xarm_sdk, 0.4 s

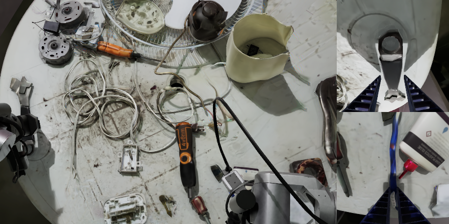R 208 -176 18, 1 1 -100, 55 -83 0, 14. L 416 437 18, 28 8 -96, -26 97 0, 47. Camera 174 23 979, 30 2 -95, 6 -100 0
right.set_servo_cartesian([207.8, -175.9, 17.9, -179.9, -0.4, 33.6])
right.set_gripper_position(115)
left.set_servo_cartesian([415.7, 437.5, 17.9, 179.9, 17.0, -165.0])
left.set_gripper_position(386)

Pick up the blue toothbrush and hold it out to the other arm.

right.set_servo_cartesian([209.2, -174.4, 36.2, -179.9, -0.5, 33.6])
right.set_gripper_position(0)
left.set_servo_cartesian([414.9, 437.3, 37.8, 180.0, 16.9, -165.0])
left.set_gripper_position(397)
